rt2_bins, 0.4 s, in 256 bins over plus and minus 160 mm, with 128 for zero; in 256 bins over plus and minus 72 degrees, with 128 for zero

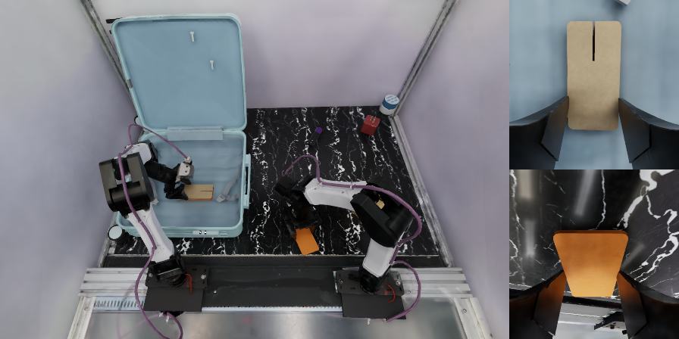R 161 -107 13, -1 -1 -100, 38 -92 0, 62. L 308 320 44, 1 -70 -71, -100 -2 1, 62. Camera -197 10 958, 55 5 -83, 4 -100 -4

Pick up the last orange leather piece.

0 129 128 157 132 128 127 194 128 128 128 128 128 128 0
